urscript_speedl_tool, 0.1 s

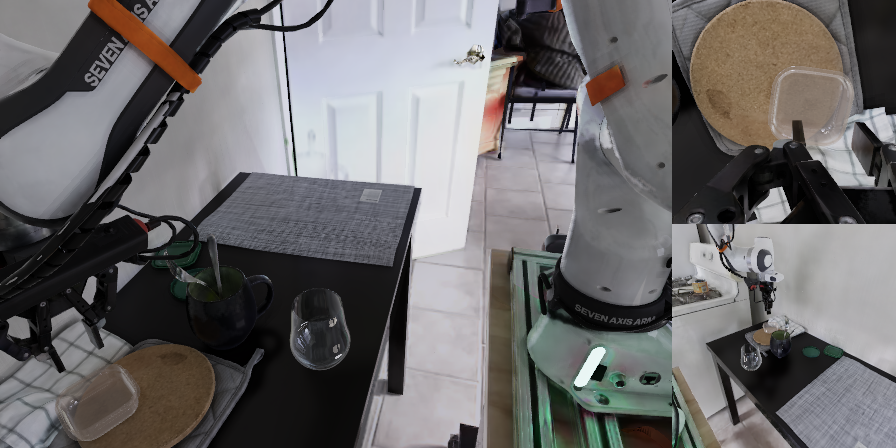R -322 391 361, -3 100 -1, -63 -3 -77, 41. Camera 542, -3 54 84, 100 5 0

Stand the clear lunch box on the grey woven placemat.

speedl(in_tool([-0.018, 0.069, 0.044, -0.02, 0.04, 0.17]), a=5)
rq_move(135)
